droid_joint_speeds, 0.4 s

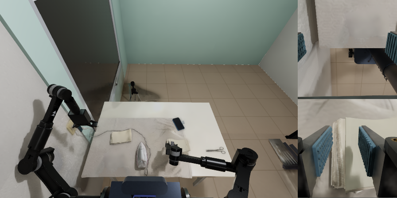R joints -18 53 -115 29 85 91, 477 -206 117, 69 -11 -72, -15 -99 0, 30. L joints -36 46 -63 75 -124 153, 417 398 423, 0 -2 -100, 4 -100 2, 84. Camera -60 -15 1257, 68 1 -73, 1 -100 0

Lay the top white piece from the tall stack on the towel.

[-0.25, 0.00, 0.09, -0.25, -0.11, 0.01, 0.72, 0.00, 0.00, 0.00, 0.00, 0.00, 0.00, 0.00]
